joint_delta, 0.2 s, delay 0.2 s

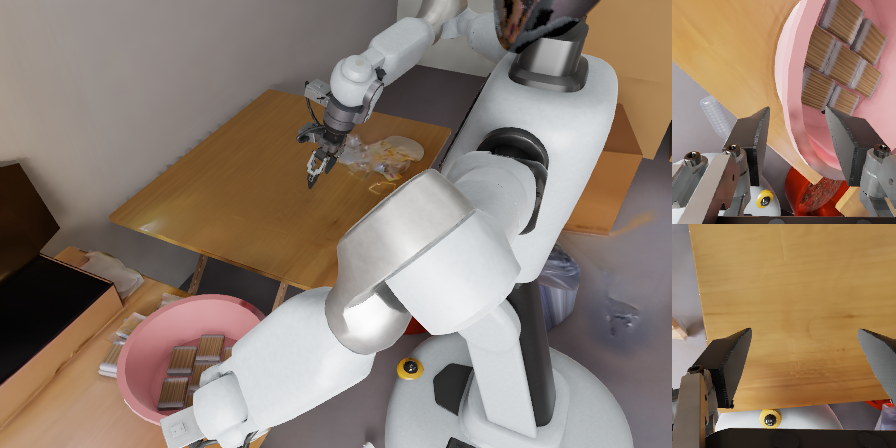R joints 27 48 -67 116 155 -7 80, 447 -107 212, 31 -3 -95, -11 -99 0, 74. L joints 64 26 20 -103 -161 23 6, 334 486 143, 43 -30 -85, 68 -51 53, 41. Camera -51 834 970, 33 -69 -65, -90 -43 0

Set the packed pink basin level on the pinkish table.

R500500500500500500500499 L490496506499502505497501
